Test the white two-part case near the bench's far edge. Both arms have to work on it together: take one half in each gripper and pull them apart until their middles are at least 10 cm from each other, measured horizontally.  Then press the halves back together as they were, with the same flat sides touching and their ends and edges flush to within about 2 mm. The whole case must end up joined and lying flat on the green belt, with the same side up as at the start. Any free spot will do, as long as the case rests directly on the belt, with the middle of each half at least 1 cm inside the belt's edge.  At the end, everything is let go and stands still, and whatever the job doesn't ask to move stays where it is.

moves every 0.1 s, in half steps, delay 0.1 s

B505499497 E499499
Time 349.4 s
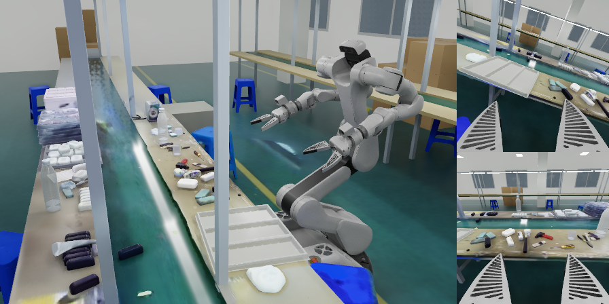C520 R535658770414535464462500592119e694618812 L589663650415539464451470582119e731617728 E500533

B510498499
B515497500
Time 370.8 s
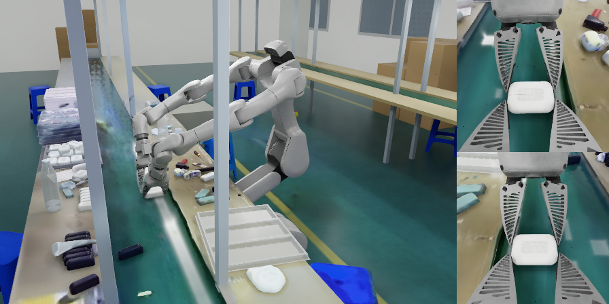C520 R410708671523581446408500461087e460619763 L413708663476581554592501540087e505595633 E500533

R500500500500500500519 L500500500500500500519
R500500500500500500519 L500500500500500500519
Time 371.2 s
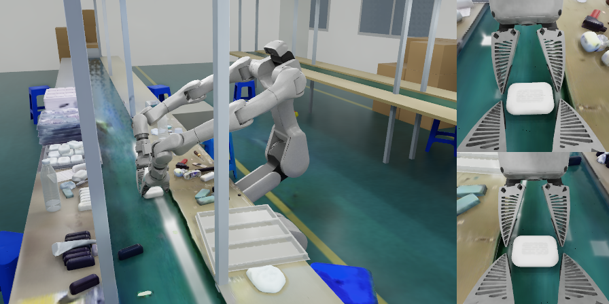C520 R410708670524581446408500460102e460619763 L413708664476581554592501539103e506595633 E500533

R497502503 L499502497
R497502503
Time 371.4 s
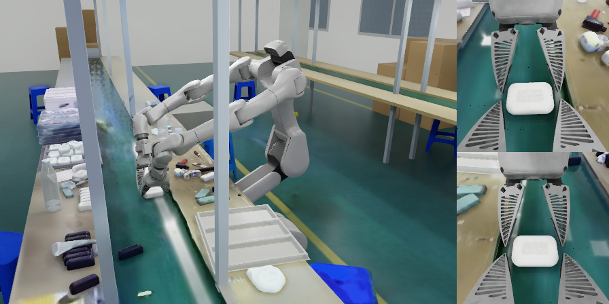C520 R410708671523581446408500461103e460619763 L413708664476581554592501539104e506595633 E500533

hold
L499500497
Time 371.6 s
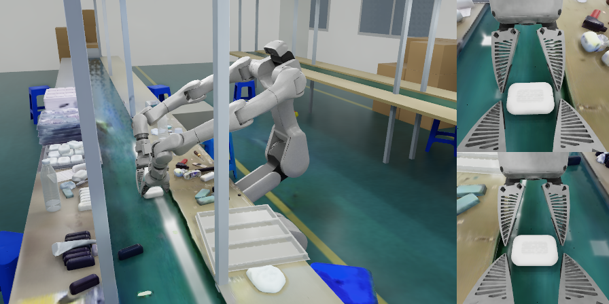C520 R410708671523581446408500461103e460619763 L413708664476581554592501539104e506595633 E500533

L502500496
R497488507 L504488491
R494474515 L506474485
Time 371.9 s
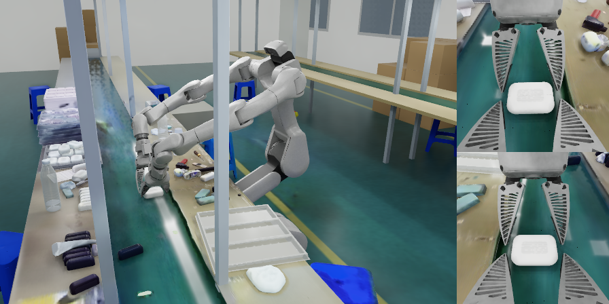C520 R410708671523581446408500461103e460619763 L413707664476581554592501539104e506595632 E500533

R485448526 L510452472
R481428533 L512434462
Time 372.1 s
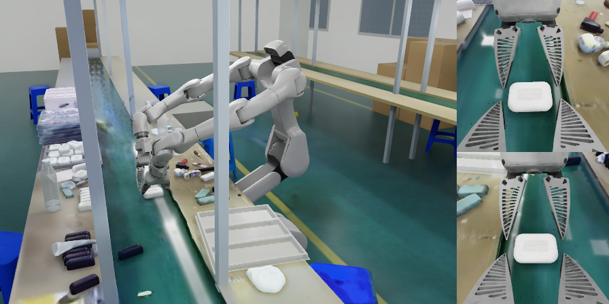C520 R410705673524581446408500460103e459617767 L414704662476581554592501539104e508592629 E500533

R477422538 L514424458
R477422538 L515426459
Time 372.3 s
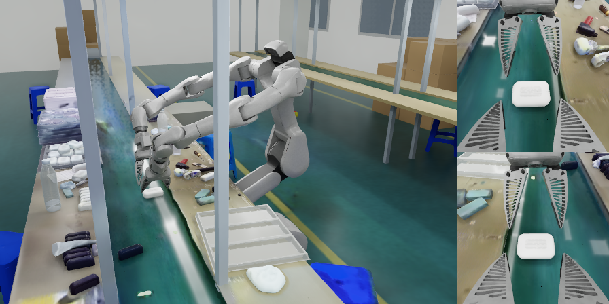C520 R408698677524581446408501460103e457614772 L415697658476581554592501539104e511588624 E500533

R480436531 L512440466
R484450523 L508454475
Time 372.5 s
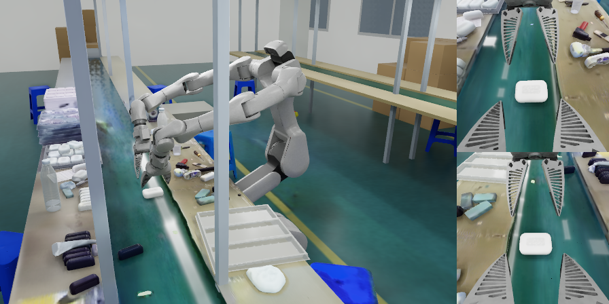C520 R406692680524581446408501460103e455611777 L417691654476581554592501539104e513584620 E500533

R492472509 L507476490
R496486500 L503492497
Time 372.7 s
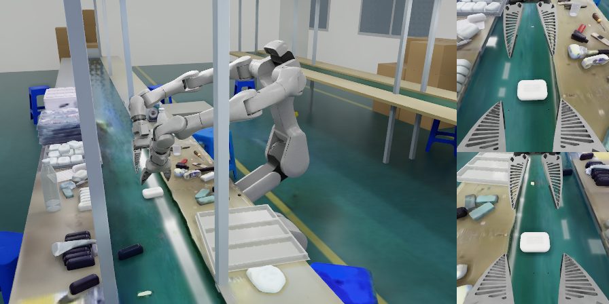C520 R405688683523581446408500461103e454609779 L417687652475581553592502540104e515581619 E500533

R499494497 L504500502
R501494498 L503500503
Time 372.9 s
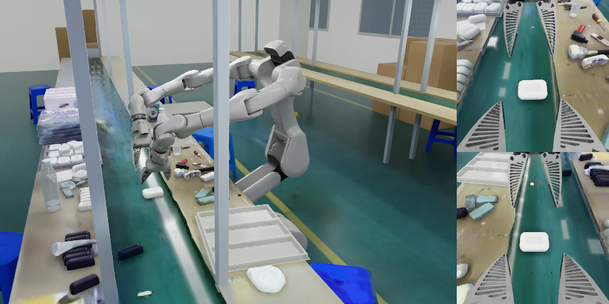C520 R405687683523581446408500461103e454608779 L417686652475581553592502540104e515581618 E500533

R499494497e497490503 L503500503
R500496496 L504502502
R496498498
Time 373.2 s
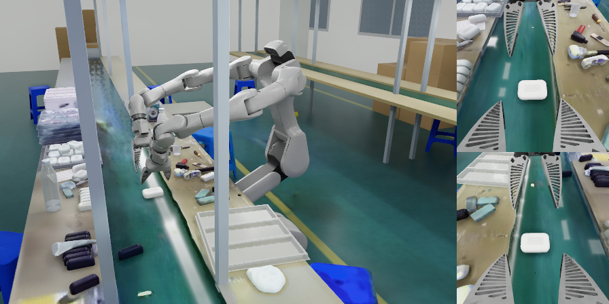C520 R405687683523581446408501461103e454608779 L418686652476581554592501540104e515581618 E500533

hold
hold
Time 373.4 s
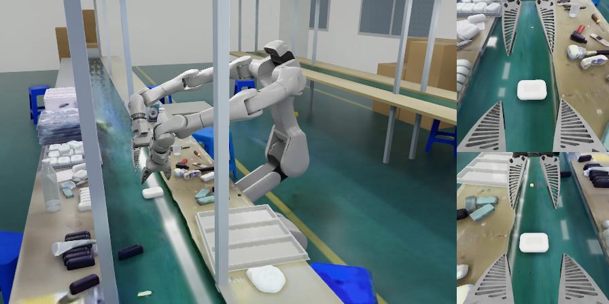C520 R405686682523581446408500461103e454607779 L418686652476581554592501540104e515581618 E500533

hold
hold
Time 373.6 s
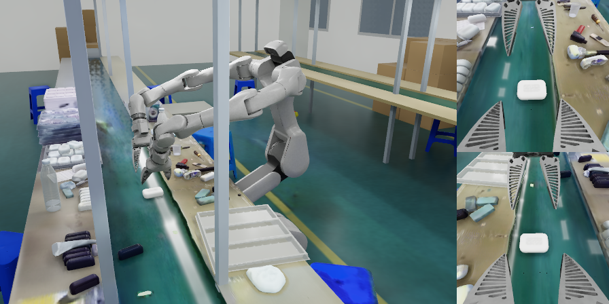C520 R405686682523581446408500461103e454607779 L418686652476581554592501540104e515581618 E500533

hold
hold
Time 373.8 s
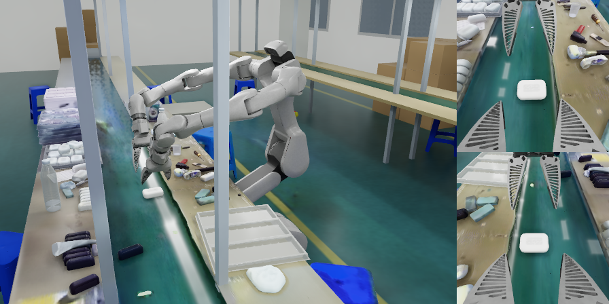C520 R405686682523581446408500461103e454607779 L418686652476581554592501540104e515581618 E500533

hold
hold
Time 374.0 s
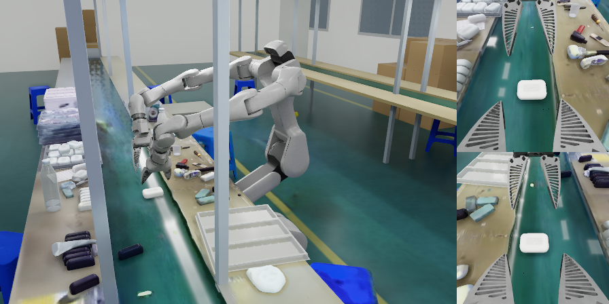C520 R405686682523581446408500461103e454607779 L418686652476581554592501540104e515581618 E500533

hold
hold
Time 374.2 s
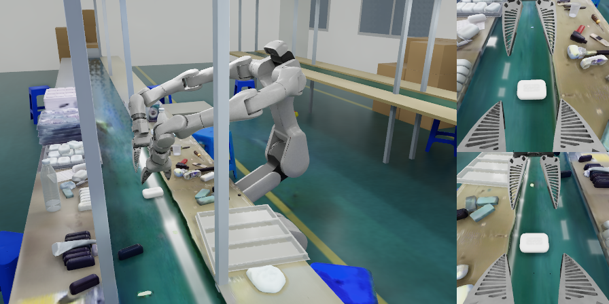C520 R405686682523581446408500461103e454607780 L418686652476581554592501540104e515581618 E500533

hold
hold
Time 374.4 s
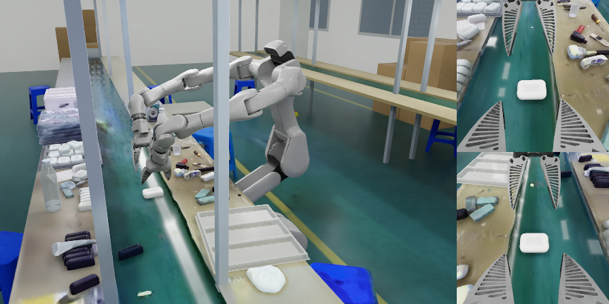C520 R405686682523581446408500461103e454607780 L418686652476581554592501540104e515581618 E500533

hold
hold
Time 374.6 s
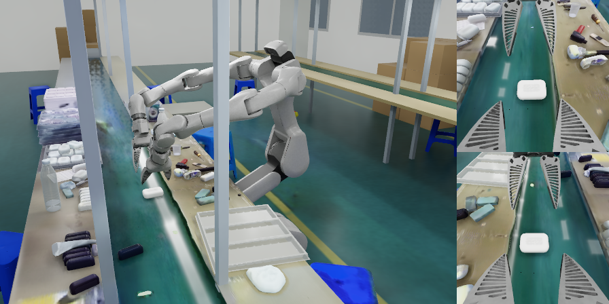C520 R405686682523581446408500461103e454607780 L418686652476581554592501540104e515581618 E500533

hold
hold
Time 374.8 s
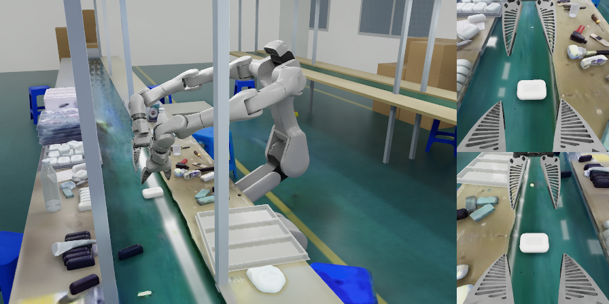C520 R405686682523581446408500461103e454607780 L418686652476581554592501540104e515581618 E500533

done
